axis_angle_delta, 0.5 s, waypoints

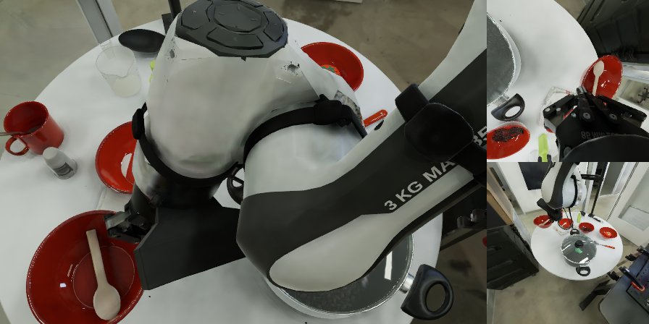R 722 183 192, 36 20 -91, 81 41 41, 2. Camera 580 302 667, 5 -46 -89, -100 -7 -2

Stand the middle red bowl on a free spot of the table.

position: 0.3 1.3 -7.2; rotation: -0.30 -0.46 -0.84 2.4; gripper: 0.0
